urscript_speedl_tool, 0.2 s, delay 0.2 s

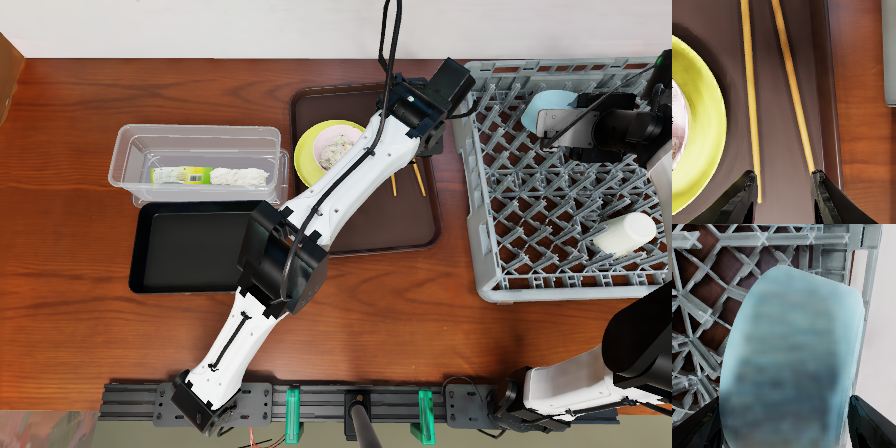R 404 594 389, -3 79 61, -2 -62 79, 57. L 134 657 395, 12 89 44, 99 -13 0, 26. Camera 792, 0 94 33, 100 0 0

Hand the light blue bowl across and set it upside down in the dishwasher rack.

speedl(in_tool([0.000, 0.001, 0.002, 0.00, 0.00, 0.00]), a=5) # right
rq_move(127) # right
speedl(in_tool([-0.025, 0.006, 0.005, 0.11, -0.06, -0.16]), a=5) # left
rq_move(183) # left
